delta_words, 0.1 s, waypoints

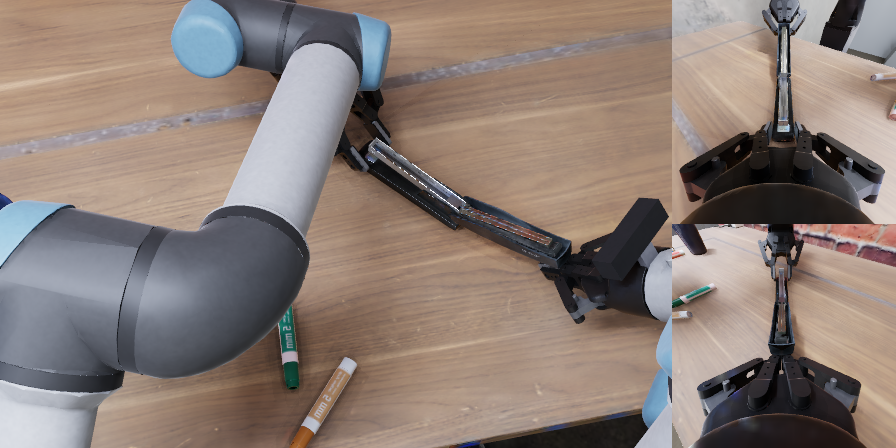R 251 1096 487, -55 71 43, 62 0 78, 1. L 38 1113 657, 58 67 -46, -62 0 -78, 35. Camera 1138, 0 90 44, 100 0 0

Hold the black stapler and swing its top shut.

R left 5 up 15 away 5 tipaway 0 close 1 L right 2 tipaway 1 close 35
